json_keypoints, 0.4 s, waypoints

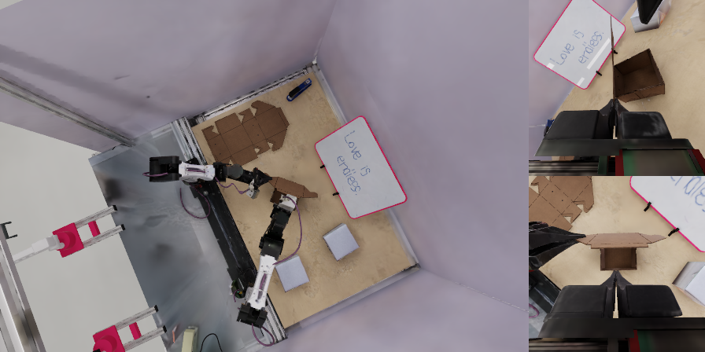R 305 -3 196, 56 51 -65, 67 -74 0, 0. L 307 126 132, 72 -65 -23, -66 -55 -51, 2. Camera 236 43 1490, 4 8 -100, 89 -45 0
{"right": {"points": [237.8, -64.0, 273.7, 298.7, 4.7, 195.7, 312.1, -10.1, 195.7]}, "left": {"points": [220.6, 203.9, 160.2, 299.8, 119.5, 126.8, 314.3, 131.5, 138.0]}}

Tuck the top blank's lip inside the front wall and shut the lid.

{"right": {"points": [237.7, -64.0, 273.7, 298.7, 4.7, 195.8, 312.1, -10.1, 195.8]}, "left": {"points": [207.1, 198.8, 141.3, 298.1, 125.5, 112.2, 307.9, 134.4, 127.2]}}
